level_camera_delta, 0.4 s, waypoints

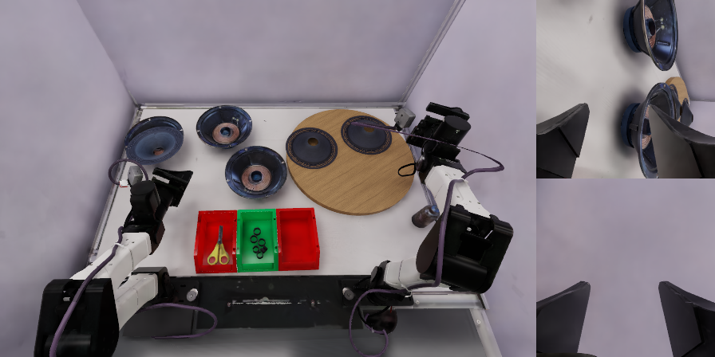R 520 584 541, 37 23 90, 12 -97 20, 70. L -262 733 430, 4 37 93, 47 -83 31, 59. Camera 856, 0 86 51, 100 0 0

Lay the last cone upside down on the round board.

R500500500500500500501 L412483523525451458499
